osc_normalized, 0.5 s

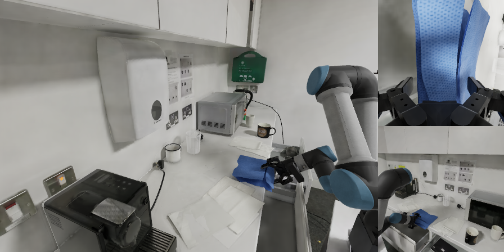R 405 -192 -4, 79 0 -62, 62 0 79, 85. Camera 412 699 576, 41 -84 -35, -90 -44 -2

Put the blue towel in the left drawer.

[-0.088, -0.001, 0.102, 0.000, 0.000, 0.000, 0.43]
